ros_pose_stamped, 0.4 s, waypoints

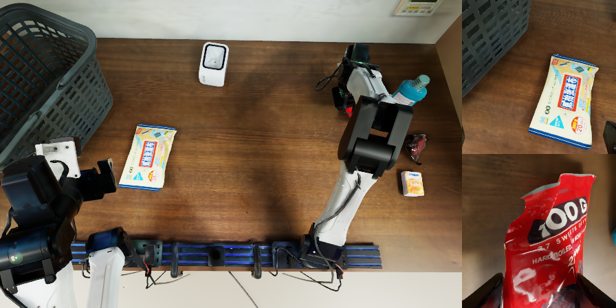R 473 -429 46, 20 -45 -87, 3 -89 46, 45. L 167 280 256, 73 14 -67, 19 -98 1, 95. Camera -29 -26 843, 37 -1 -93, 1 -100 1
right_pose: {position: {x: 0.4727, y: -0.4287, z: 0.0457}, orientation: {x: 0.967, y: 0.039, z: 0.093, w: 0.235}}
right_gripper: {position: 0.0446}
left_pose: {position: {x: 0.1667, y: 0.2804, z: 0.2555}, orientation: {x: -0.910, y: -0.089, z: -0.404, w: 0.035}}
left_gripper: {position: 0.0955}

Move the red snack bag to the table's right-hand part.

right_pose: {position: {x: 0.4756, y: -0.4335, z: 0.0566}, orientation: {x: 0.963, y: 0.038, z: 0.101, w: 0.249}}
right_gripper: {position: 0.0000}
left_pose: {position: {x: 0.1669, y: 0.2804, z: 0.2557}, orientation: {x: -0.909, y: -0.088, z: -0.405, w: 0.035}}
left_gripper: {position: 0.0960}
